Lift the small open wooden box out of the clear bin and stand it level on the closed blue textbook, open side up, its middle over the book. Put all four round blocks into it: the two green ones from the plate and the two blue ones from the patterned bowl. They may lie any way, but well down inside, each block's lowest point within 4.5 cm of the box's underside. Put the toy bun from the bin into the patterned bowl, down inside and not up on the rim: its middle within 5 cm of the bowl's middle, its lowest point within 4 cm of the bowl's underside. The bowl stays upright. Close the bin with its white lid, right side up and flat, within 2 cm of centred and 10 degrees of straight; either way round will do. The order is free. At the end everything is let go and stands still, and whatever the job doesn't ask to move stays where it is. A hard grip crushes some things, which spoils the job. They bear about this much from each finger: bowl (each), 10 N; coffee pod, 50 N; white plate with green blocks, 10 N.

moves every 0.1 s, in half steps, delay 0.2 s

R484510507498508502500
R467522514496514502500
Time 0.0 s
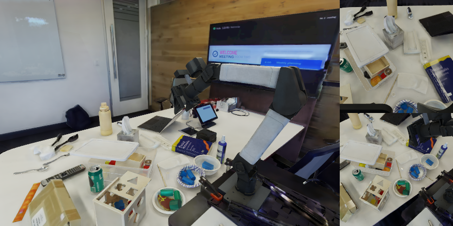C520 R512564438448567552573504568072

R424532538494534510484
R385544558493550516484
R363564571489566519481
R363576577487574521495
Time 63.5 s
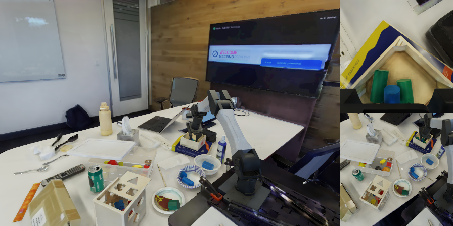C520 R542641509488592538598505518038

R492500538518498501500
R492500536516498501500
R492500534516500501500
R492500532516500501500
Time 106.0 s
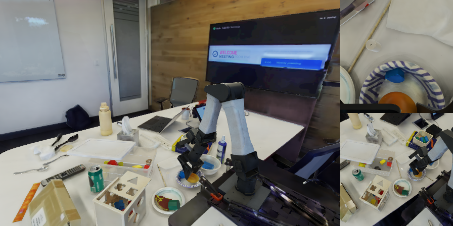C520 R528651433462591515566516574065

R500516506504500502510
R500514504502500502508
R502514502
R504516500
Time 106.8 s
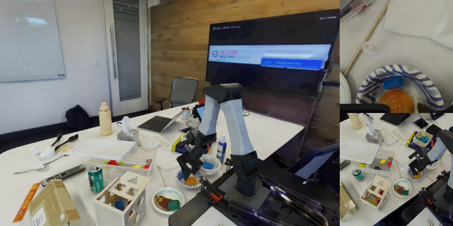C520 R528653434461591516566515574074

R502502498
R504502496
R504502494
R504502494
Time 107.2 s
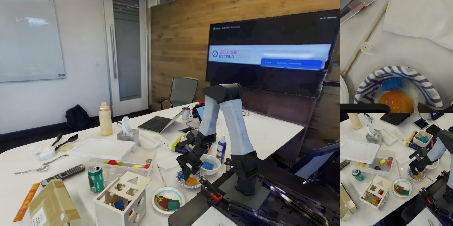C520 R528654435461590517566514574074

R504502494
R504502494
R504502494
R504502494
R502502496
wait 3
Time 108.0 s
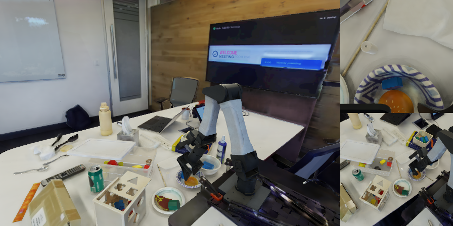C520 R528654435461590517566514574074

R496476506504500502500
R493450514508500504500
R493424512510500506500
R493402512510500508500
R496384504512500507500
R504376490512500507500
R488358497513504513500
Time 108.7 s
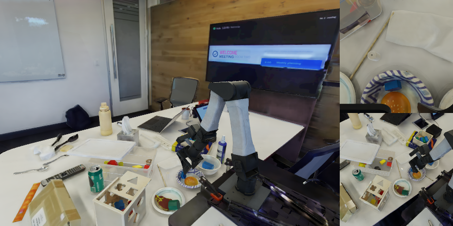C520 R526643438458588523565512575074

R468348508511508520500
R430386505493518526500
R396418503478528533500
R364450496464536542500
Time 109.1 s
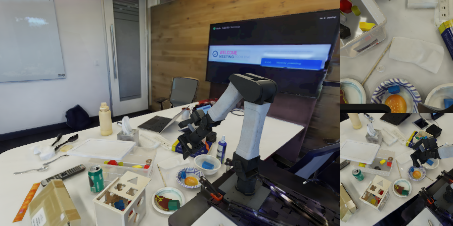C520 R524622441451581534566509575074

R352468493454542546500
R342470503452548552494
R329456516459550558494
R319442527463552564500
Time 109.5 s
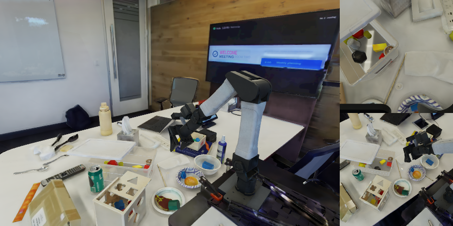C520 R506617441445577531574529561072

R313434531465552566500
R315432533465554566500
R317432533465554566500
R321432533465554564495
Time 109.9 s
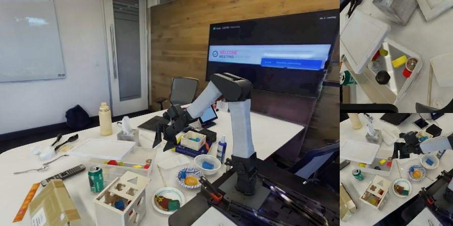C520 R483616443435569530575556535067

R325432534465554564495
R348448535469550558500
R369464532474544551500
R423512520480534535500
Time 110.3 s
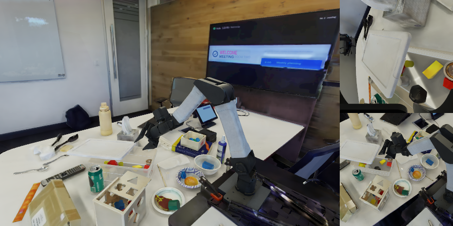C520 R458613445427558536564577507060

R464552508485524521500
R484554503491516514500
R490546500495510512500
R488524499498506510500
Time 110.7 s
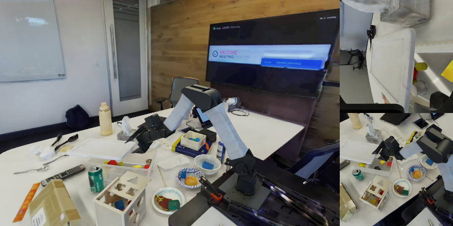C520 R448620447426553542554584490061

R484508499501504512500
R484498499502502510500
R486498497500502510500
R490498494498502506500
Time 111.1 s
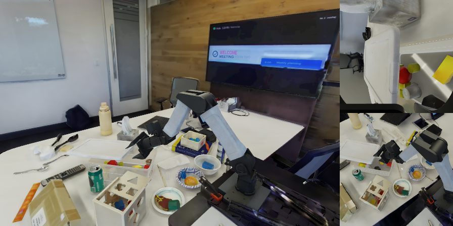C520 R448627448426552543552584488061

R490498494
R492496492
R492498492
R492498492
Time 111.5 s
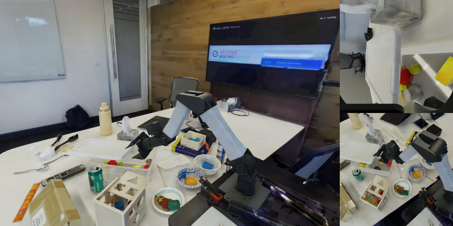C520 R447627448425551543551585488061

R492498492
R494500494
hold
hold
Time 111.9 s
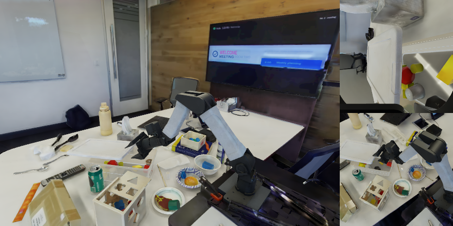C520 R446626447425550544549586487061

hold
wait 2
R490500508502500502500
R481502515
R471504521
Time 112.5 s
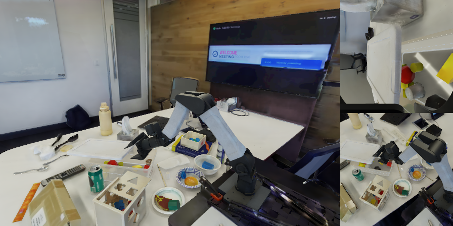C520 R446627447425550543549586487061

R463496528
R465488526
R471488521
R481496515
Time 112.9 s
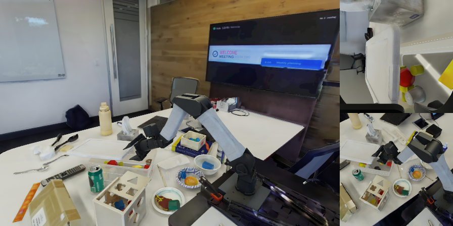C520 R443629449424549544548587487061

R488504511
R498512502498500494500
R504516498496500492500
R504514498496500492500
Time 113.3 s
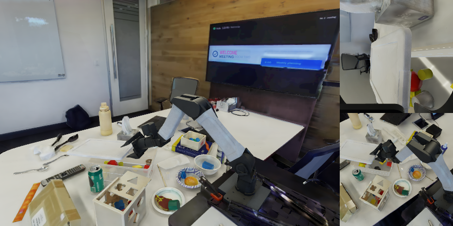C520 R440627451423546545546588489061

R504512498496498494500
R504512498496498494500
R502512498496498494500
R502510498496498494500
R502510498496498494500
R502506500
hold
